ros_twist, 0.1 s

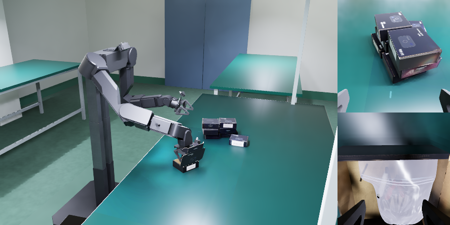R 569 -250 32, 7 -2 -100, 83 -55 7, 62. L 446 234 143, 94 0 -35, 0 -100 0, 99. Camera 998 -1660 851, -33 88 -34, 94 35 0

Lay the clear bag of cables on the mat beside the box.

right_twist: {linear: {x: 0.002, y: 0.005, z: -0.033}, angular: {x: -0.01, y: 0.02, z: 0.01}}
right_gripper: {position: 0.063}
left_twist: {linear: {x: 0.000, y: 0.000, z: 0.000}, angular: {x: 0.00, y: 0.00, z: 0.00}}
left_gripper: {position: 0.099}
